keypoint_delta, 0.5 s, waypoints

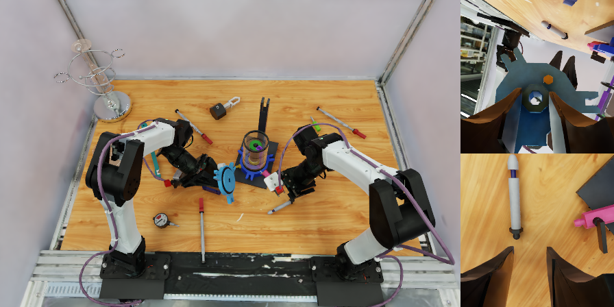R 177 899 387, -43 89 -15, -46 -7 89, 35. L -51 857 400, 68 61 -41, 28 30 91, 26. Camera 962, -2 86 50, 100 2 0

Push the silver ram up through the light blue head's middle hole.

R503507492500494488504502480 L498498496493488471507503519
